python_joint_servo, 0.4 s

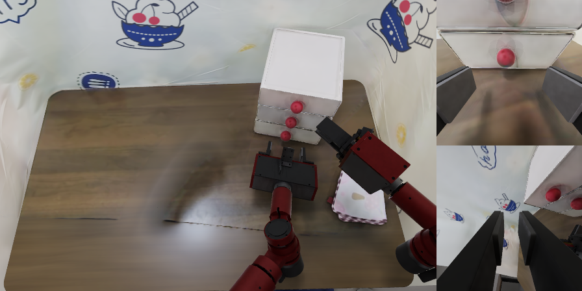R joints 108 -120 -99 -57 84 22 -34, 450 64 277, 73 68 0, 16 -18 -97, 16. L joints -79 -120 121 -67 87 29 -66, 500 105 56, 85 -17 -49, -19 -98 1, 78. Camera 152 247 831, 42 4 -91, 3 -100 -3
right.servo_j([1.889, -2.086, -1.724, -0.996, 1.464, 0.375, -0.600])
right.gripper.move(0.016)
left.servo_j([-1.382, -2.087, 2.118, -1.166, 1.524, 0.513, -1.158])
left.gripper.move(0.078)

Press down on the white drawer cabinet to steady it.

right.servo_j([2.076, -2.143, -1.459, -0.882, 1.071, 0.353, -0.227])
right.gripper.move(0.015)
